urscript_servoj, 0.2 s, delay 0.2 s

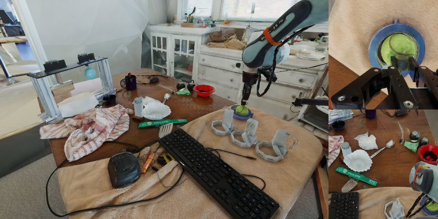R joints -34 20 -6 -122 3 143 -52, 445 -368 94, 1 0 -100, -18 98 0, 18. Camera 372 515 522, 47 -72 -51, -84 -54 -2
servoj([-0.5979, 0.3542, -0.0991, -2.1251, 0.0459, 2.4886, -0.9123])
rq_move(199)

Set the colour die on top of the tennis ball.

servoj([-0.6000, 0.3539, -0.0989, -2.1369, 0.0492, 2.5001, -0.9186])
rq_move(254)
